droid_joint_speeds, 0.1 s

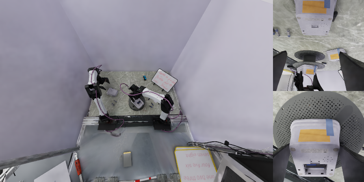R joints 53 102 82 -50 2 9, 227 -3 120, 23 26 -94, 69 -72 -3, 87. L joints 16 126 120 -92 10 -57, 377 354 145, -8 -20 -98, 96 -28 -2, 96. Camera -160 12 972, 50 -3 -87, 1 -100 3

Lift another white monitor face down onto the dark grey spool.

[0.01, 0.08, 0.01, 0.01, 0.02, -0.02, 0.52, 0.00, 0.00, 0.00, 0.00, 0.00, 0.00, 0.00]
